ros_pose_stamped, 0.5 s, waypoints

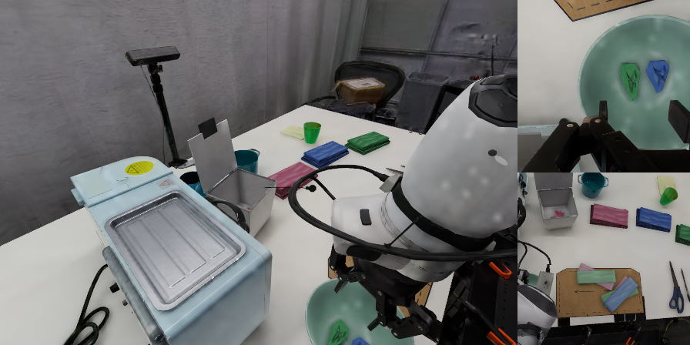R 375 316 136, 16 -7 -98, -96 22 -17, 61. Camera 347 580 523, 55 -63 -55, -76 -65 0
pose: {position: {x: 0.3752, y: 0.3156, z: 0.1357}, orientation: {x: -0.618, y: 0.781, z: -0.079, w: 0.040}}
gripper: {position: 0.0610}

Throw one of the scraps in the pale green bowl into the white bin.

pose: {position: {x: 0.3762, y: 0.3231, z: 0.1006}, orientation: {x: -0.622, y: 0.778, z: -0.071, w: 0.056}}
